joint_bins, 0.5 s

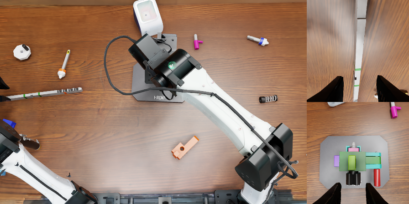R joints 41 112 106 -65 20 41, 381 7 195, 49 -4 -87, -7 -100 1, 27. L joints 45 135 120 -76 17 -54, 359 533 75, 18 -23 -96, 98 16 15, 37. Camera 49 44 896, 31 -1 -95, -2 -100 0

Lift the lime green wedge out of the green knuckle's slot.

122 132 116 153 123 122 71 128 128 128 128 128 128 93
